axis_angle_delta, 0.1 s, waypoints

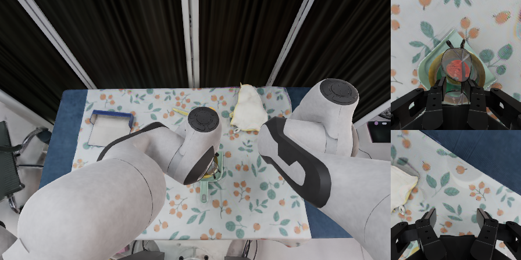R 467 -302 155, -1 0 -100, -84 -54 1, 62. L 433 -47 80, -1 0 -100, 78 -63 -1, 29. Camera 215 -59 876, 38 5 -92, 5 -100 -4

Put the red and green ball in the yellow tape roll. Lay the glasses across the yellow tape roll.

right position: 0.2 -0.5 -0.1; rotation: -0.48 0.82 0.33 0.2; gripper: 6.2
left position: 0.0 0.0 0.1; rotation: 0.22 -0.97 -0.04 0.1; gripper: 0.0
